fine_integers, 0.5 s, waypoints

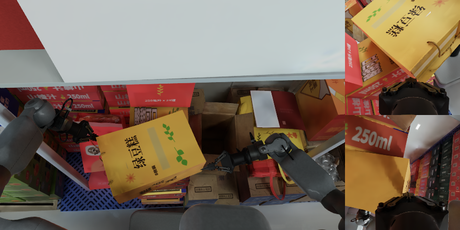R 352 -71 -67, -26 92 -28, -92 -32 -21, 0. L 448 344 -55, 1 -59 -81, -90 35 -26, 0. Camera 33 57 1077, 43 0 -90, 4 -100 2
35162,-7063,-6709,-17286,10288,10926,0,44843,34366,-5468,14449,-22969,7528,0

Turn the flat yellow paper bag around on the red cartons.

36947,-6946,-5877,-17367,10311,10724,0,43311,33989,-5297,14271,-23103,7326,0
